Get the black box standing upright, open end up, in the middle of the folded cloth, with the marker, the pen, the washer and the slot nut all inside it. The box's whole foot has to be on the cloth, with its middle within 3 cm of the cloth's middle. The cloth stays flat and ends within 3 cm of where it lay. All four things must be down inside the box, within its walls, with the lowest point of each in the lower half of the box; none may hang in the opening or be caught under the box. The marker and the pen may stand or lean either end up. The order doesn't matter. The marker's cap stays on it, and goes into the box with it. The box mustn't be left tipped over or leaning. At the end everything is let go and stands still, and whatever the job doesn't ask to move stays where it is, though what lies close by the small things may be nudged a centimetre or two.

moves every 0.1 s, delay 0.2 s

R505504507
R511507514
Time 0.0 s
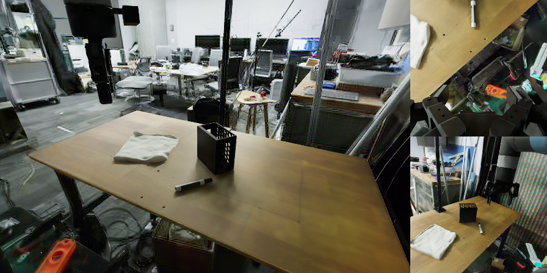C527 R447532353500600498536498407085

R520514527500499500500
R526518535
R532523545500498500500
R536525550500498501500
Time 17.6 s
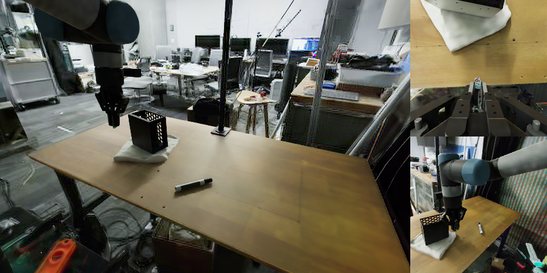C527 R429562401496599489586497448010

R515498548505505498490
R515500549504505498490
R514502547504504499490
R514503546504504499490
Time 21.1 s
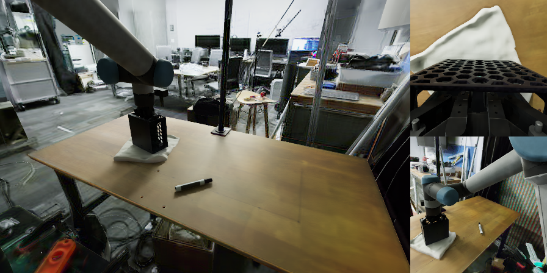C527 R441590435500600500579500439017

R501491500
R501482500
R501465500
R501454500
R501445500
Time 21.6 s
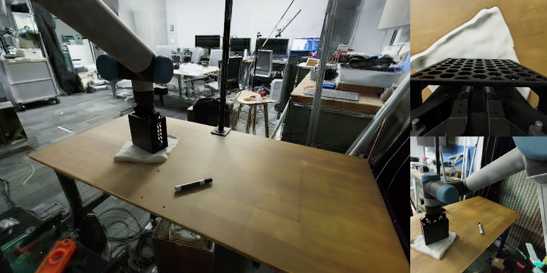C527 R441585434500600500579500439017

R500443500
R491450485498497500514
R482459470496493501514
R470479453494488501513
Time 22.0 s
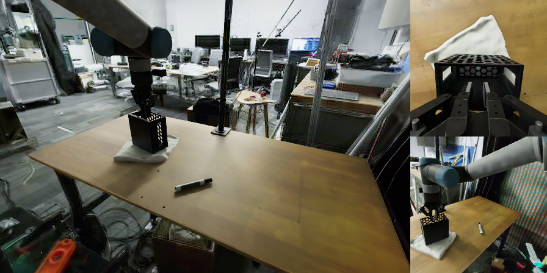C527 R440566433500600499579500439018

R466492447493486501500
R462507443491484502500
R463513445490483502500
R463520446489482502500
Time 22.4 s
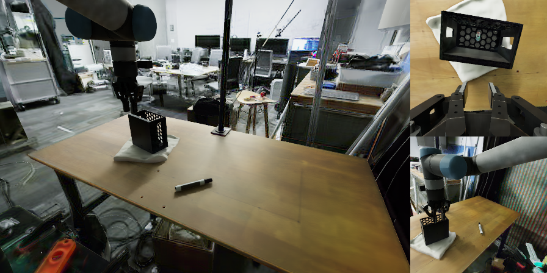C527 R428562415499599489588496453031

R463523447489481502500
R463524448489481502500
R463525448489481502500
R464525448489481502500
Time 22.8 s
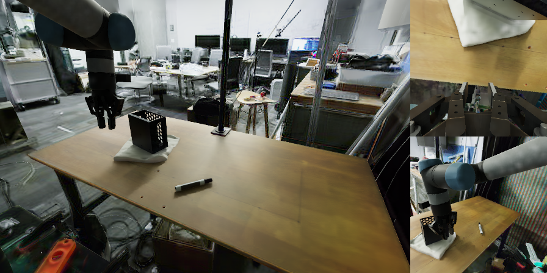C527 R415571395500597475597494475031

R464525447489481502500
R465525448490481502500
R466525448490482502500
R471524454492485502500
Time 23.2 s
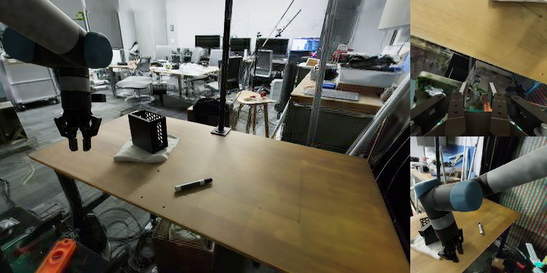C527 R401581376505592462600495500031

R475523459493488502500
R480522464495491501500
R482522465496493501500
R484523466497494500500
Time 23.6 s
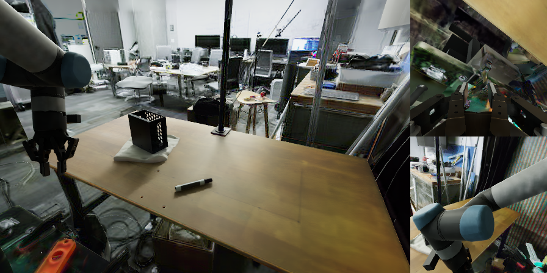C527 R391590360509589454599499516031

R485523466498495500500
R488519473498496500500
R491514479499497501500
R496507490
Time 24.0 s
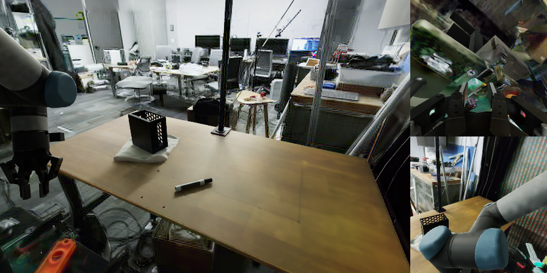C527 R386598348512587452597499523031

R498503496
hold
hold
R501506496
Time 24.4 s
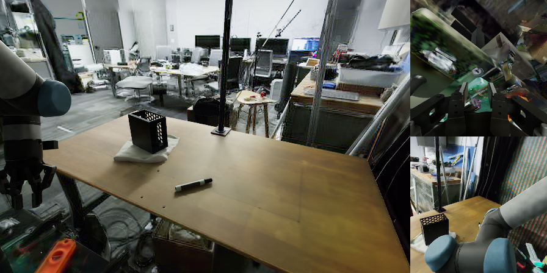C527 R385600345512587452597500524031

R502513492
R503520487
R504522486
R504522486
R504521487
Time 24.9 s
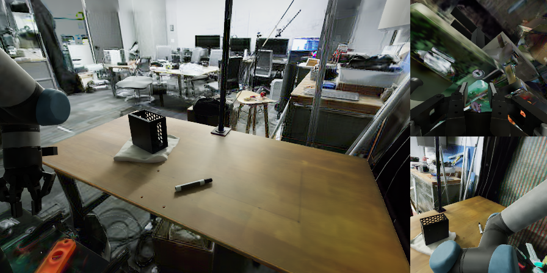C527 R385606341512587452597500524031

R503515492
R503509496
R502504500
R502504500
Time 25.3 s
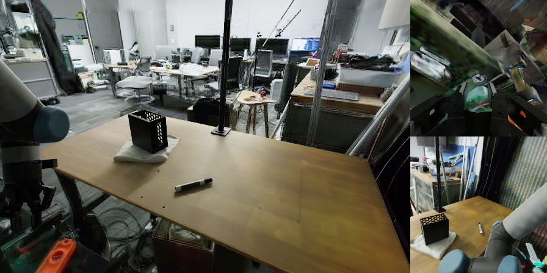C527 R386612338512587452597500525031

R502503500
R502502500
hold
hold
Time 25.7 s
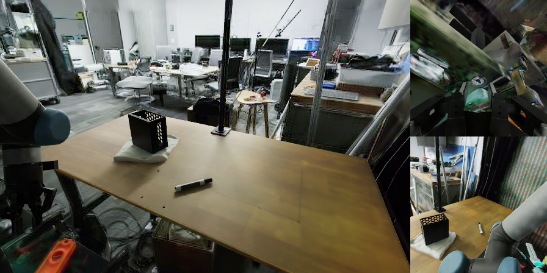C527 R386613338512587452597500525031

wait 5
R500501499
R499501499
hold
hold
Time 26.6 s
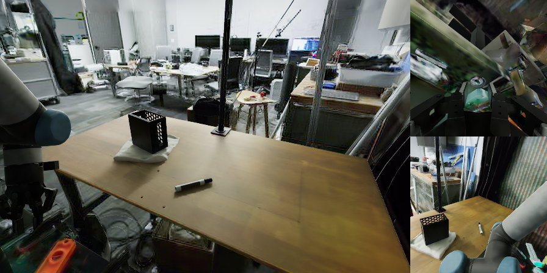C527 R386613338512587452597500524031

hold
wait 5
R500500500500500500469
R500500500500500500469
R500500500500500500472
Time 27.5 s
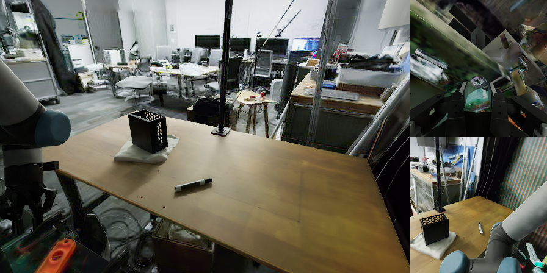C527 R386613337512587452597500524029

R500498500500500500478
R500499500500500500478
R501498500500500500478
hold
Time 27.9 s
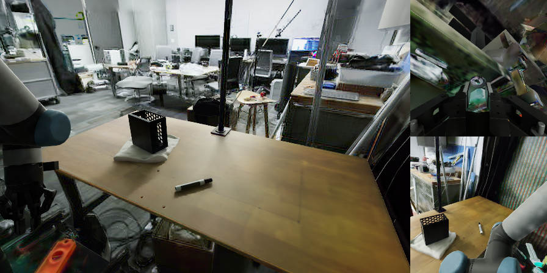C527 R386613337512587452597500524022

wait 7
R500491503
R499482506
R497470515
R495466522
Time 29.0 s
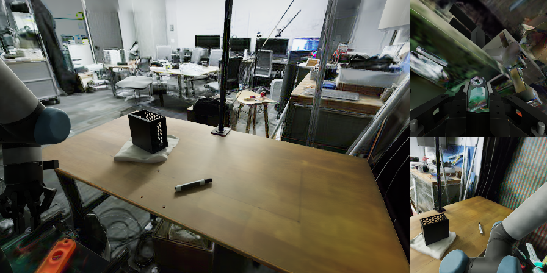C527 R387610338512587452597500524022

R498463529501502499490
R503465531503504499490
R515466539506510499490
R524468546508513499490
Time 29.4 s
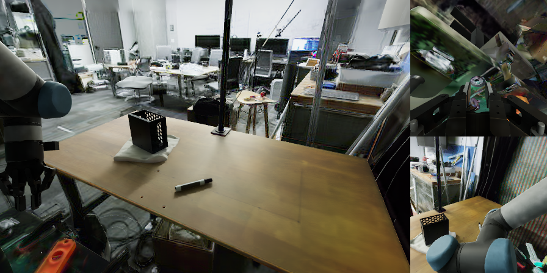C527 R386597347511587452598499522022

R531468551509516498490
R532469552510517497490
R533468553510518497490
R533468553510518498490
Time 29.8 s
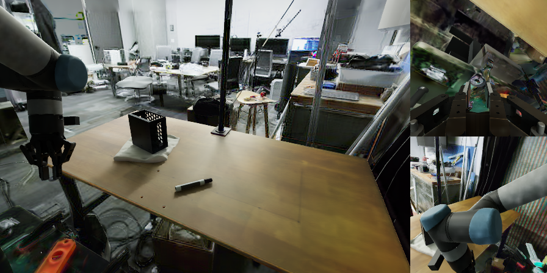C527 R396586365505592461600496504022

R534468553510517498490
R534469552510517498490
R534470553510517498490
R534471553510517498490
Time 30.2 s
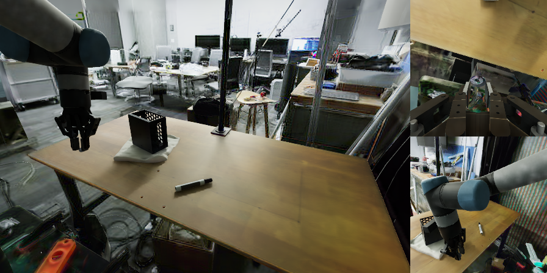C527 R409574385501596473598494481022

R534474554510517498490
R534477553509516498490
R532483550508514499490
R530488547507512499490
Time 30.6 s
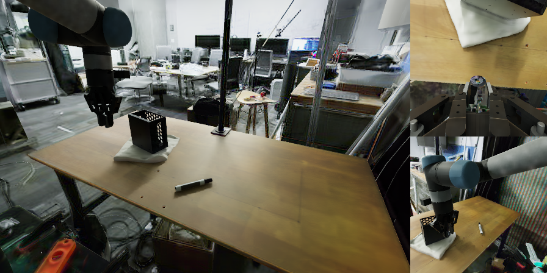C527 R421564404499599485591495460022

R529494544506511499490
R529498544506511499490
R528501543505510499490
R527503542505509499490
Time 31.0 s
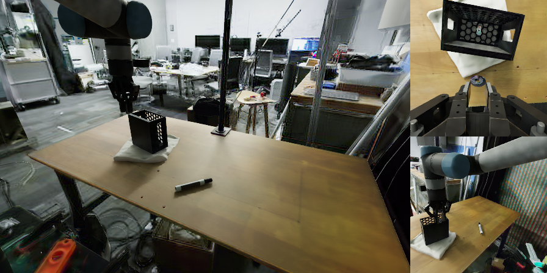C527 R432560421499600494584498447022

R522503534504506499490
R517503525503505499490
R508502513
R504502506
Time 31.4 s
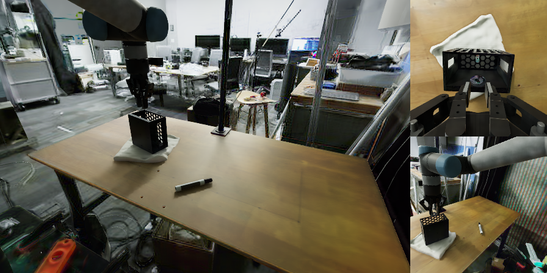C527 R440561433500600500580500439022

hold
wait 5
R500509500
R500519500
R500534499
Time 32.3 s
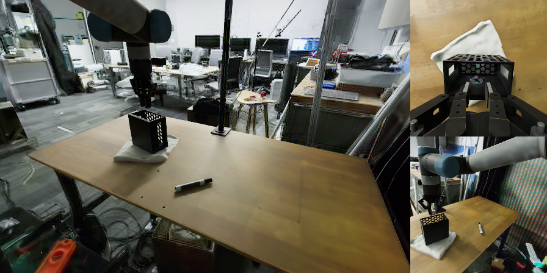C527 R441562435500600500579500438022

R500543499
R500547499
R499547499
R499537498
